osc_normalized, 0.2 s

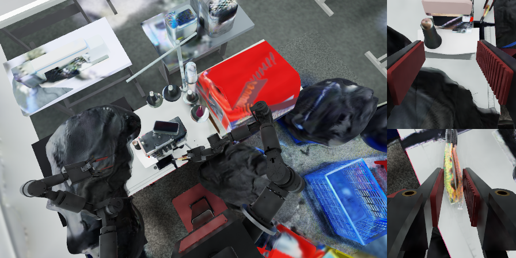R 396 -98 24, 26 54 -80, 90 -43 0, 20. L 555 286 357, 3 -65 -76, -100 -5 0, 56. Camera 231 -78 1467, 21 -13 -97, -51 -86 0

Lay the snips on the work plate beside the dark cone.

[-0.002, 0.048, 0.087, -0.021, 0.007, -0.016, 0.66, 0.000, 0.000, 0.000, 0.000, 0.000, 0.000, -0.33]
